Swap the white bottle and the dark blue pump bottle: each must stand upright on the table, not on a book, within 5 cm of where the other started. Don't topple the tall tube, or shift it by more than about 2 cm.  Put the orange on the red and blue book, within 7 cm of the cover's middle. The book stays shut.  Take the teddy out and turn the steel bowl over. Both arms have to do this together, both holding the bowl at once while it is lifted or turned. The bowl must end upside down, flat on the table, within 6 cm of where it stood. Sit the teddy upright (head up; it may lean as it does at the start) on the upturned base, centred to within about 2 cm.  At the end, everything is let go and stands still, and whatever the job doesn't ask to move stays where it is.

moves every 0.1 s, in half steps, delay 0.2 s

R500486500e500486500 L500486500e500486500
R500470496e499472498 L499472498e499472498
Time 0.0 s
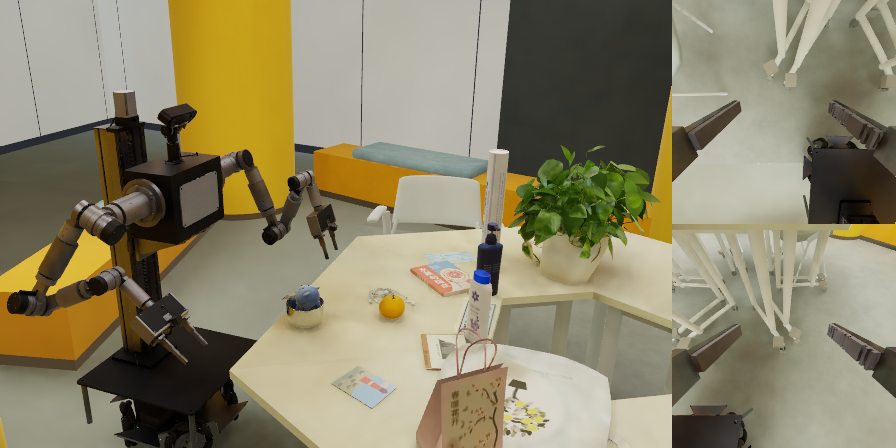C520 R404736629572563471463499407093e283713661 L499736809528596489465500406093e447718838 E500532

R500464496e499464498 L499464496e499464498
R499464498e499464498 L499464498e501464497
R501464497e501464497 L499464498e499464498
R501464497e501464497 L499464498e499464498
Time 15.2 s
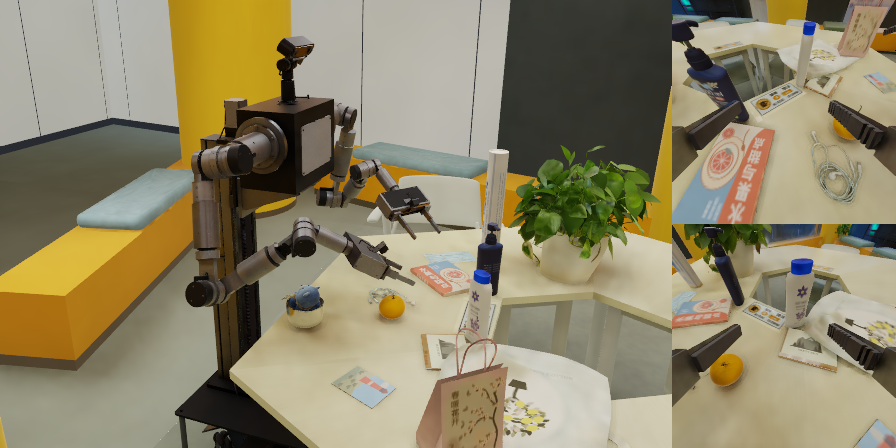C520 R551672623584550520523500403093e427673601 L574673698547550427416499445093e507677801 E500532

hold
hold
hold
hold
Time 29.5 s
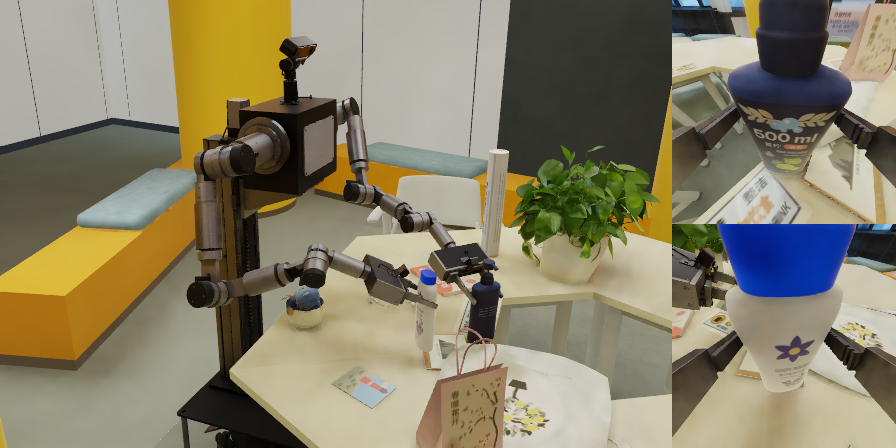C520 R563678599589544510511500401072e429673598 L604689621540542418410499456091e531653742 E500532

hold
hold
L490490519
L482478540
L464474564
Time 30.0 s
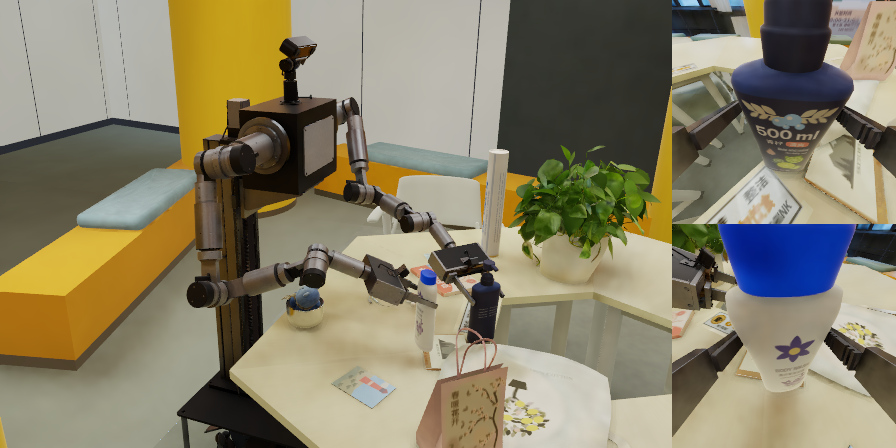C520 R563678599589544510511500401072e429673598 L603687622540541418410500456091e529656744 E500532

L448468584500502500500
L426484582500510500500e472558589
L409500574498516501500e480550594
R507500523 L402508568498520501500
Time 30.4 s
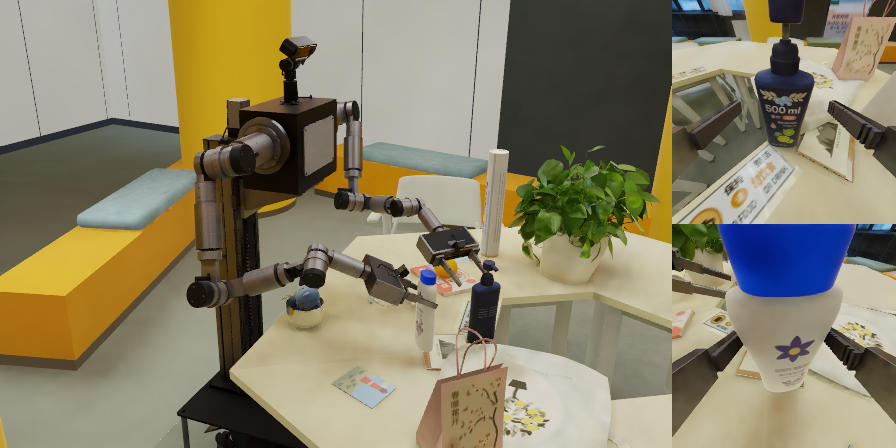C520 R563678599589544510511500401072e429673599 L595681635539541417409500458091e523665755 E500532

R515500548500496500490 L398510563500522500500
R525498578500490500490 L396510564500520500500
R533498597500488500490 L397510566498520501500
R537498606502488499490 L399508565498520501500
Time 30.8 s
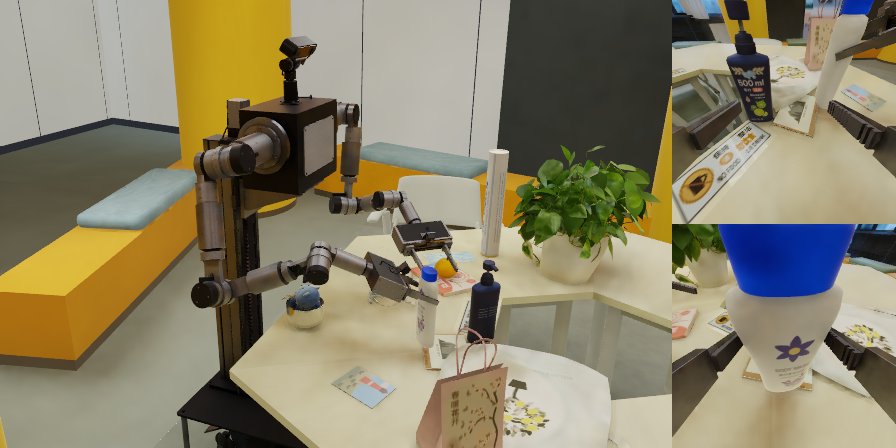C520 R566678608589544512514499401072e433674603 L571682651524539411404500474091e518674778 E500532

R537498606500488500490 L401508564500520500500
R544498603500490500490 L398512561500522500500
R550500601500492500490 L398514561500522500500
R560500599 L395518549498526501500
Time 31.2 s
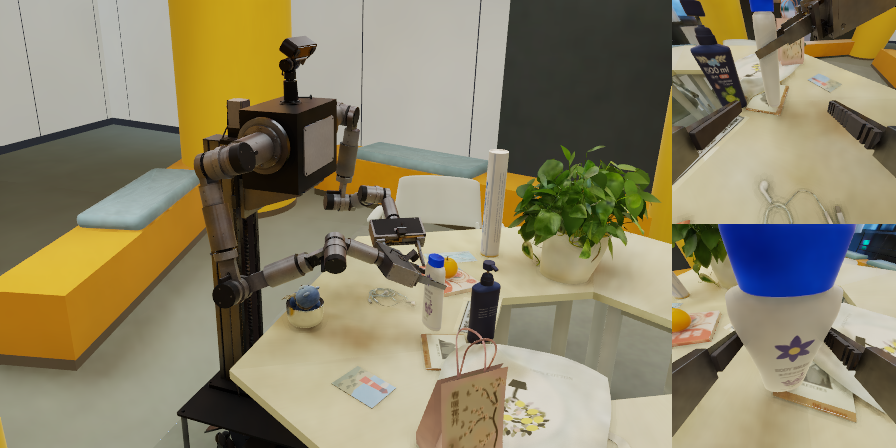C520 R574678631587544520523499403072e443675613 L548684664510539408401500490091e513676796 E500532

R568498598499496498490 L389528541496528502500e484490567
R577498594501498497490 L392536527496530500500e492490549
R581500588502502499490 L388546518496532502500
R583498587500504500490 L394550504496534502500
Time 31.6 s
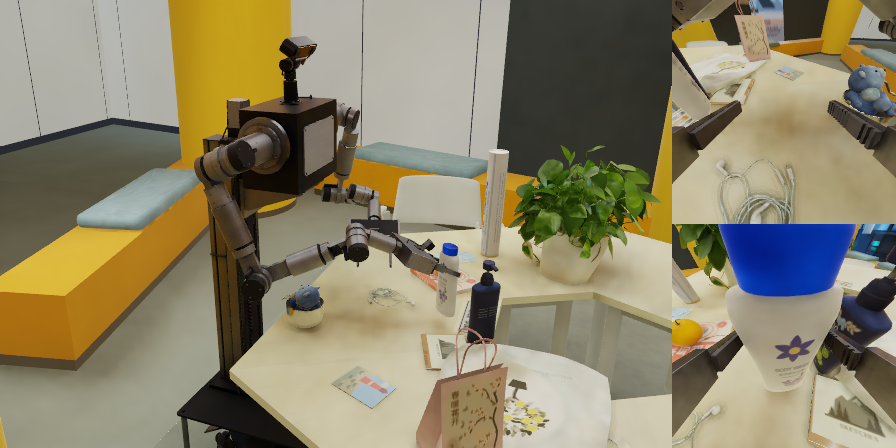C520 R589679652587544522525499403072e457673626 L524688673490535407401500511091e514675811 E500532

R586498588 L398556494496536502500
R586496588500502500490 L407554488496534502500e539498473
R587496586500504500490 L414552490496530502500e522504463
R587496586499504498490 L433534490497522503500
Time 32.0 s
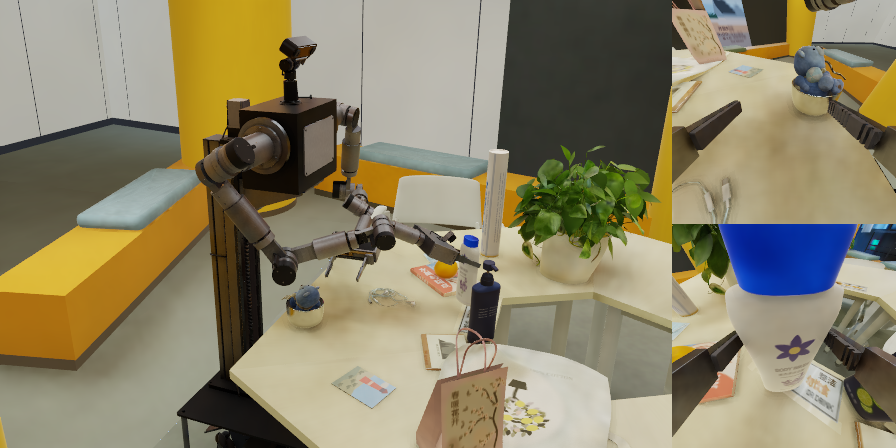C520 R607680670587544520523499403072e473664639 L502702673465534413407501537091e522673812 E500532

R585500586 L458520493496514502500
R571510575500502500490 L481510495498506501500e475508486
R557520561 Le454512493
R532528530
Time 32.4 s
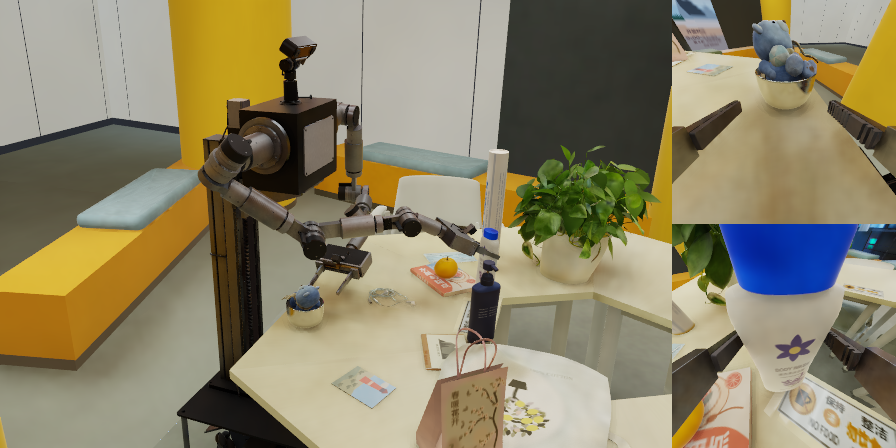C520 R625682687588544517519500402072e488649648 L492708672455532417412500548092e525673808 E500532

R507540508
R500534500 Le463506493
R502520499 Le449508492
R502508499
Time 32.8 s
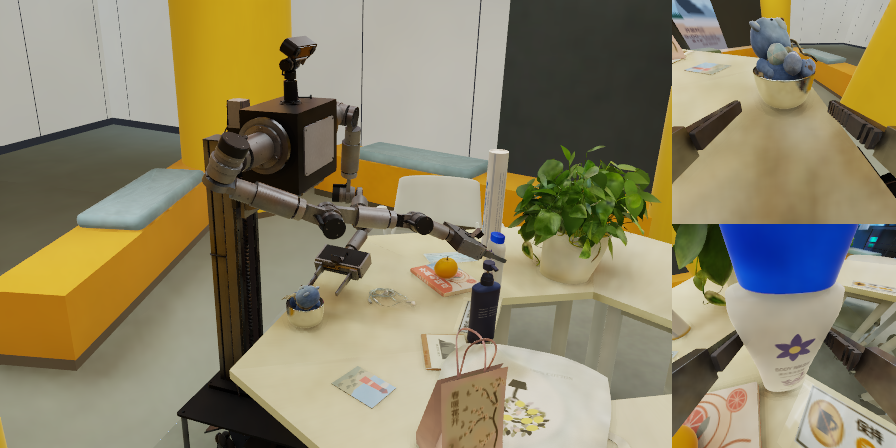C520 R629689692588544517520499402072e497639650 L492708672455532416412500547092e520675807 E500532

hold
hold
hold
hold
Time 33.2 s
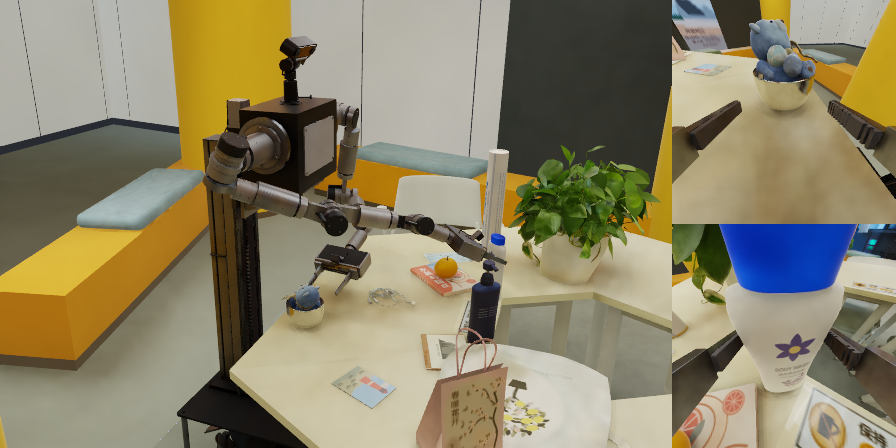C520 R630689692589543518520500402072e498638649 L492707672455531416412500547092e516675807 E500532

hold
hold
hold
hold
